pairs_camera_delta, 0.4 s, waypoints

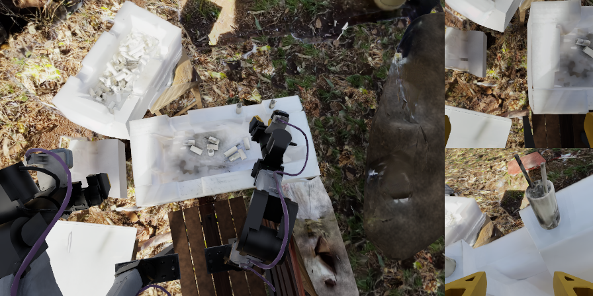R 145 -98 873, -4 -77 64, 93 20 30, 44. L -335 82 586, -7 -25 97, 99 -16 3, 93. Camera 973, 0 -23 -97

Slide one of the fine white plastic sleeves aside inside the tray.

R: position x=-83 y=+80 z=+33 rotation rx=-33.6 ry=-17.0 rz=+17.3 grip=+1 | L: position x=+0 y=+0 z=+0
